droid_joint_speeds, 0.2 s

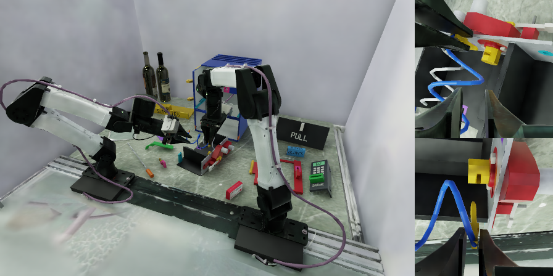R joints 47 117 100 -75 0 54, 229 -22 114, -1 -2 -100, -13 -99 2, 7. L joints -52 51 17 15 16 42, 171 44 141, 34 -89 -32, -82 -11 -56, 16. Camera -447 -266 627, 77 29 -58, 35 -94 0

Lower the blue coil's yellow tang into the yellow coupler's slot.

[-0.01, 0.01, -0.09, 0.11, -0.01, 0.01, 0.99, 0.00, 0.00, 0.00, 0.00, 0.00, 0.00, 0.82]
